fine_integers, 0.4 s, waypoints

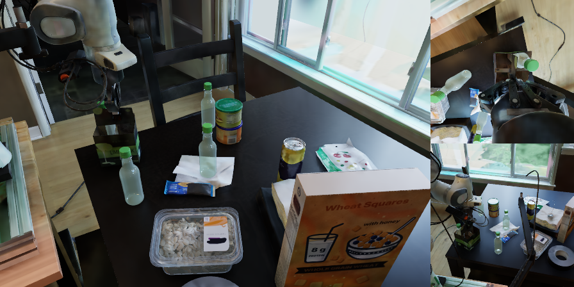R 364 -115 146, 0 5 -100, 40 92 4, 3. Camera 197 -922 602, 43 69 -58, 85 -52 0
36407,-11466,14579,-6370,-30694,-730,284

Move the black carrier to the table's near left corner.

36548,-11553,14003,-6373,-30762,-648,3633
